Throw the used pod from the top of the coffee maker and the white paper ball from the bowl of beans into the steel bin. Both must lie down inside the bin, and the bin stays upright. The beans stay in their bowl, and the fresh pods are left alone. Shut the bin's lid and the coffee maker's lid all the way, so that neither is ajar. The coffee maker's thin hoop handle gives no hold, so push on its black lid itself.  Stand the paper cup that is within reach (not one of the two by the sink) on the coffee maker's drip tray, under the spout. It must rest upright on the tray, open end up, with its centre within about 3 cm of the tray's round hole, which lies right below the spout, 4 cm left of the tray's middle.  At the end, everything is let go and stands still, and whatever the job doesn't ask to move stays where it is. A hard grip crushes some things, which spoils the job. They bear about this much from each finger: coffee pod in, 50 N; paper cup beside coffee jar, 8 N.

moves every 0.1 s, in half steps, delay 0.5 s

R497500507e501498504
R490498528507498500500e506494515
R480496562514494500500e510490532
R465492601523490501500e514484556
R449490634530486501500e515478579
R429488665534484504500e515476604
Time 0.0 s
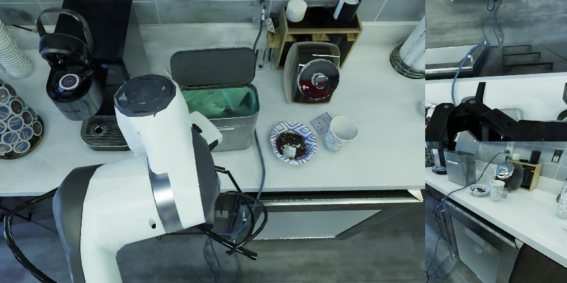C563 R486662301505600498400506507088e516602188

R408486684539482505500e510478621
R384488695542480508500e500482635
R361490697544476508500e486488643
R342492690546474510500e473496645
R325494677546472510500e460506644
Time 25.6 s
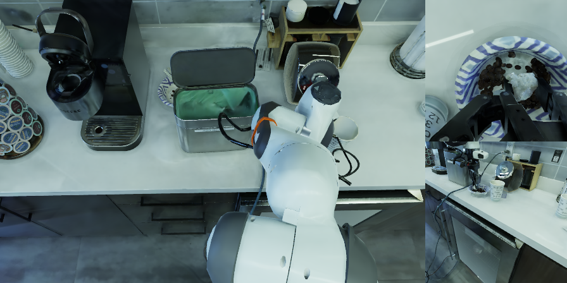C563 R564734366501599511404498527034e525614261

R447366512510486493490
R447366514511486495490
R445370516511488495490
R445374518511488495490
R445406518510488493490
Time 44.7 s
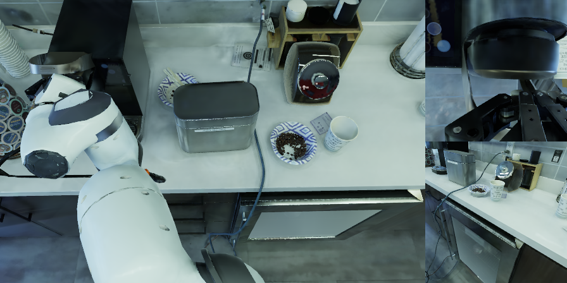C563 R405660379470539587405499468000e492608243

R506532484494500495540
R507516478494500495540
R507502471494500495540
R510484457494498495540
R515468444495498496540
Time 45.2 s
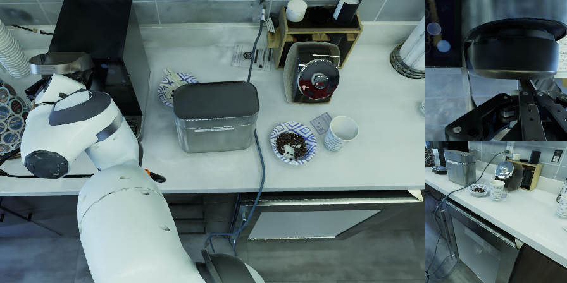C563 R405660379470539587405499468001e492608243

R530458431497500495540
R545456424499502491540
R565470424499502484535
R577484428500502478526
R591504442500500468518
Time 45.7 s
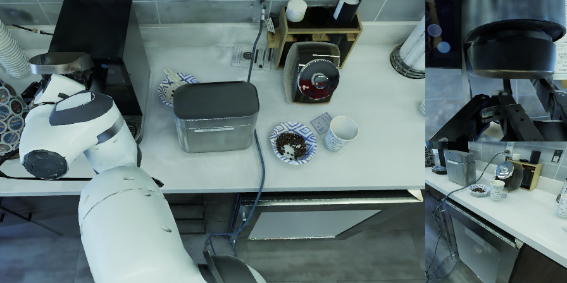C563 R405660378470541586406499467040e494607241

R601516453503500462510
R607524461504498456500
R610526466504498453500
R612526472504498453500
R614526475506496452500
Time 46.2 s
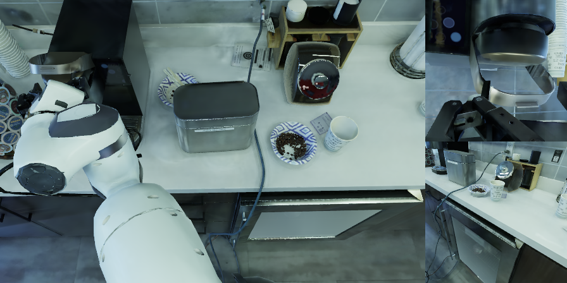C563 R411654368471542586406504467083e503602235

R614524475506496452500
R614524475506496452500
R611522475506496452500
R611522475504496453500
R611522475504498453500
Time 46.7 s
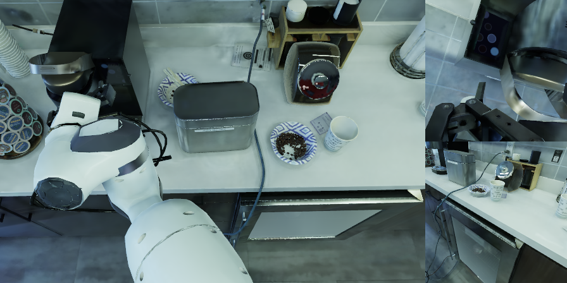C563 R427659364481545587410528466088e513600229

R610522476506498452500
R608522474506496452500
R606522474506496452500
R607520476504496453500
R607520476503498452500
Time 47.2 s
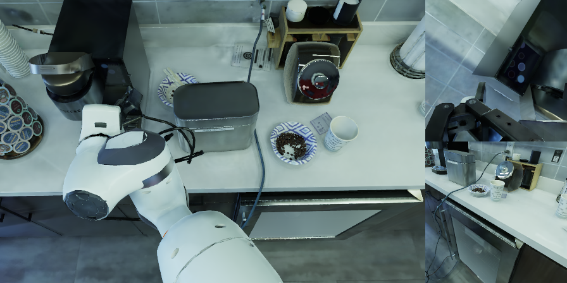C563 R445664363492546589423553465088e521599224

R607518476502496453500
R605520477500496454500
R605520477496496455500
R605520479492498457500
R605520479490498456500
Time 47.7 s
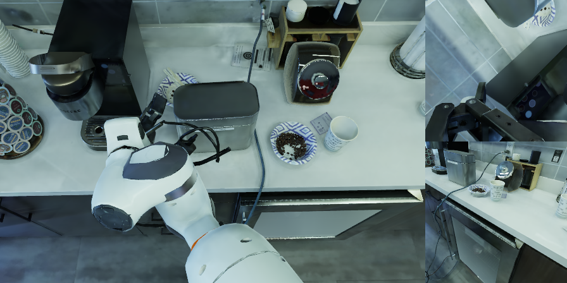C563 R463670361502543590441573466088e527599220

R604520482490496456500
R606522481490496456500
R606524481490496456500
R606524481488498457500
R604524482488498457500
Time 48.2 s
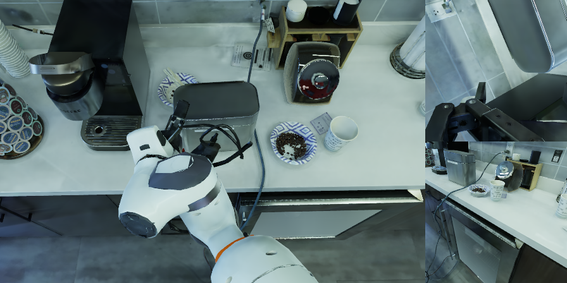C563 R481675359512543589464586463088e531599216

R602522483488498457500
R602522483488496457500
R602522483488496457500
R602524483488498457500
R602524483488498457500
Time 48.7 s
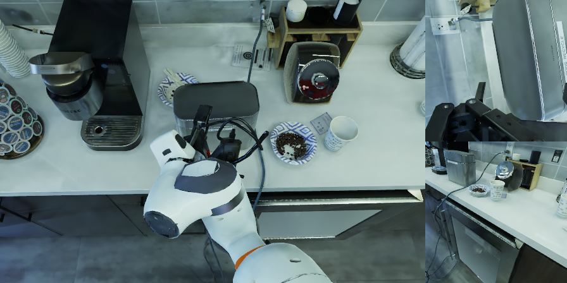C563 R499681358522545587488589457088e534599213

R601524485488498457500
R600526487485498457500
R601528489485498457500
R599532493483498458500
R599534496481498457500
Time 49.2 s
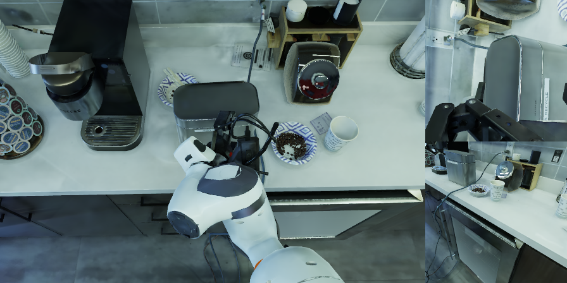C563 R517687357531544584511586450088e534599212

R598536498476498458500
R598538501475498459500
R597536507473498460500
R597534511471498461500
R597534514470496460500
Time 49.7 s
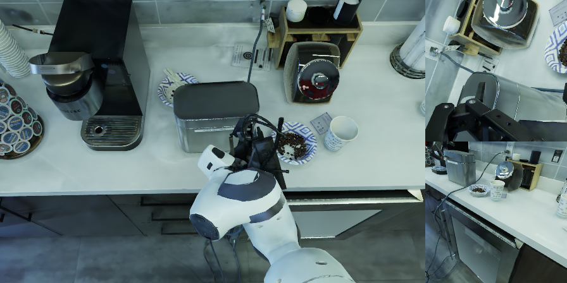C563 R534692355541542581533576444088e534599212

R596536517469496461500
R596538517469496461500
R594538518470496463500
R594540518470496463500
R590538518471496464500
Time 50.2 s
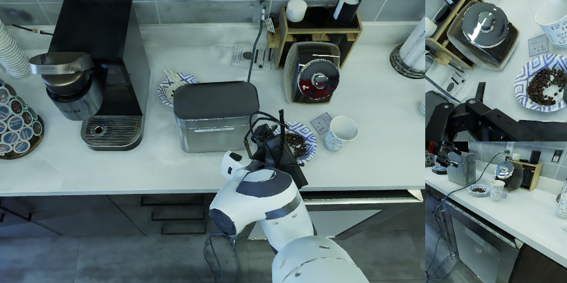C563 R551699354550543575550556434088e531599218

R567526517476496473500
R560522517480496477500
R552516516481496479500
R550514512483496482500
R544510511484498484500
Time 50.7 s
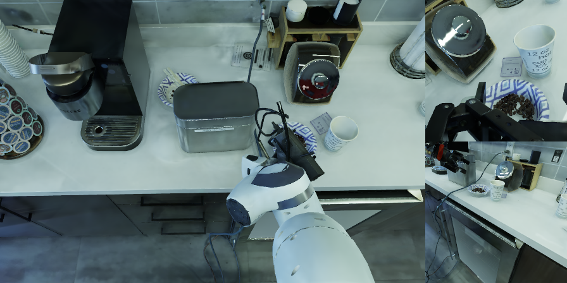C563 R568707354559543568561530427088e527600228

R538508510487498487500
R534504511489498488500
R530504509490498490500
R530502509492498491500
R527500508492498491500
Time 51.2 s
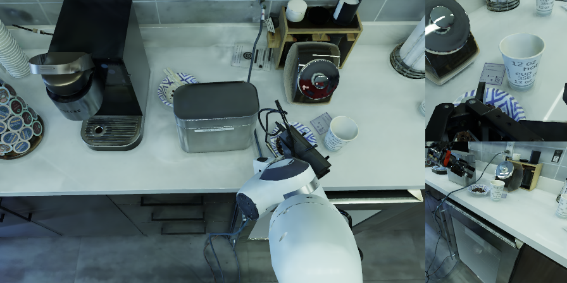C563 R578712356565542564566513426088e524601237

R524498508493498493500
R523498509493500493500
R519496506495500496500
R514494507
R512492507
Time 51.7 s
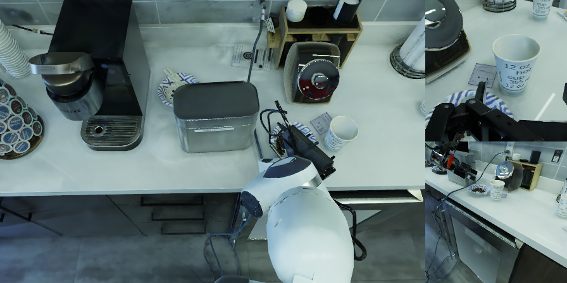C563 R582714356567541562567505426088e523603241

R511492505
R509492503
R509492503
R508492504
R504494502
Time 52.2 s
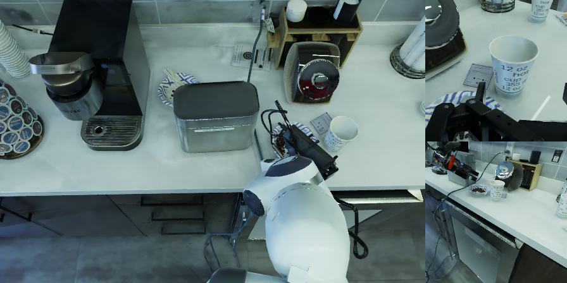C563 R584715356568541561567501426088e522603243

hold
hold
hold
hold
R502510503
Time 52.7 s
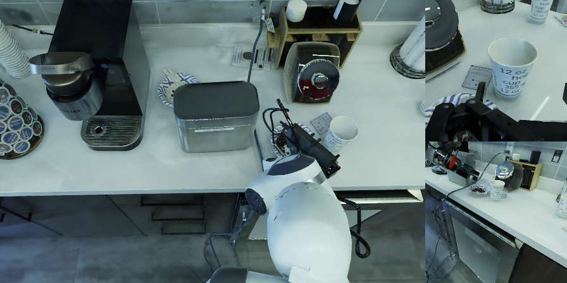C563 R585714357568541561567500426088e522603243

R506518508
R517542522
R529562536
R538574545
R542584551
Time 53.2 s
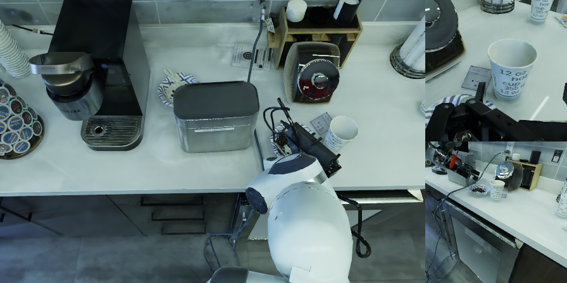C563 R585714357568541561567500426088e522604244

R541590557
R539582558
R539574558
R540556555
R539542551
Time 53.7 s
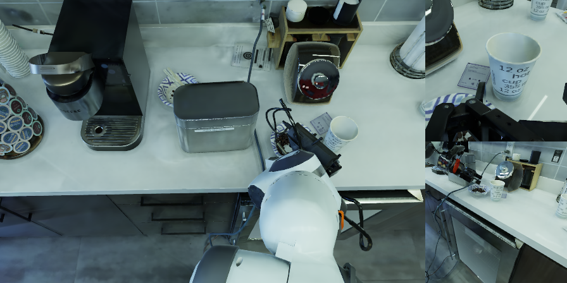C563 R589720360568541560566499425088e520607251

R529528539
R525522534
R520520530
R519520528
R516520523
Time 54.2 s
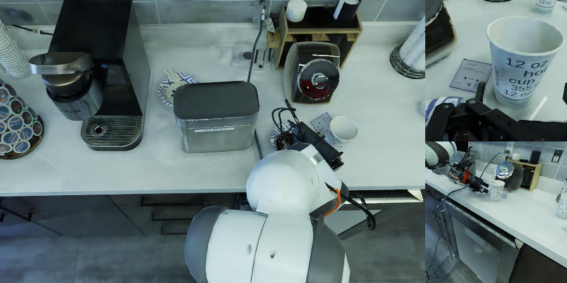C563 R596732368569541560566498425088e518617266

R514520520
R512518518
R512518518
R514516517
R510516515
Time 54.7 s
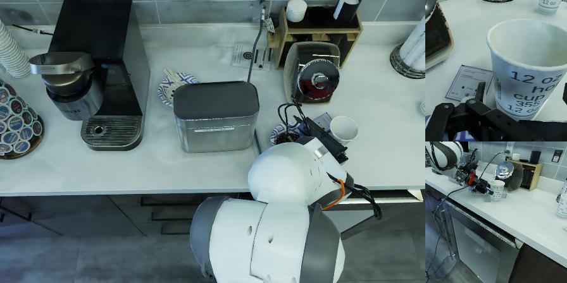C563 R601734372569541560566498425088e519622271

R509516513
R508514512
R506514508
R503514508
R501514504
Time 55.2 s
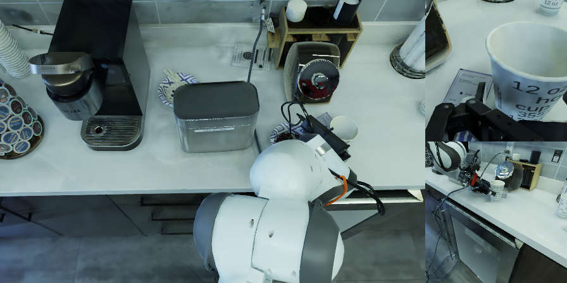C563 R604734375569541560566498425088e520624274

R499514506
R499512506
R499512506
R499510503
R501508502
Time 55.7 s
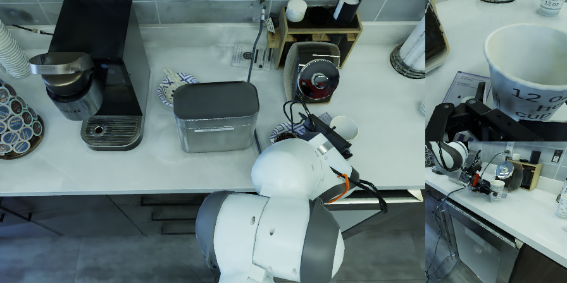C563 R605735376569541560566498425088e521625274

R498504501
hold
hold
hold
hold
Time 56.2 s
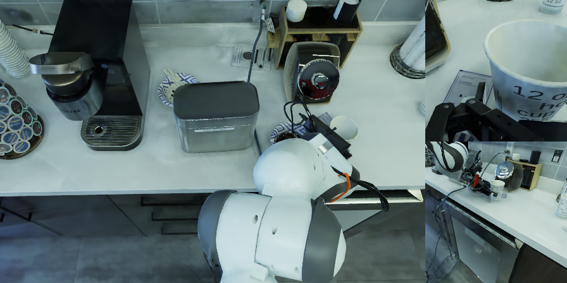C563 R605736376568541561567500426088e521626275

hold
R502498499499500498491
R502498499499500498491
R502498499499500498493
hold
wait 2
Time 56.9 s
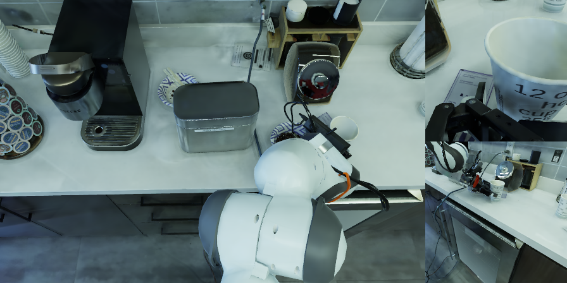C563 R605737376568541561567500426088e522626275

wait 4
R497496499
R497490499
R497476499
R499464498
R494444495
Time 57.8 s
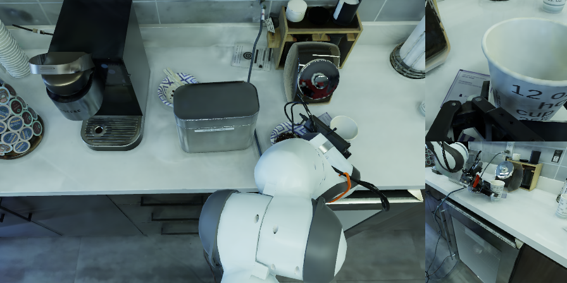C563 R605736376568541561567500426080e522626275

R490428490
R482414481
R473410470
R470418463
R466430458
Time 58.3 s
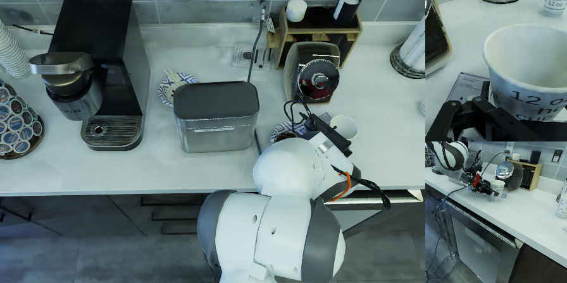C563 R606734377568540561567499426080e521625274

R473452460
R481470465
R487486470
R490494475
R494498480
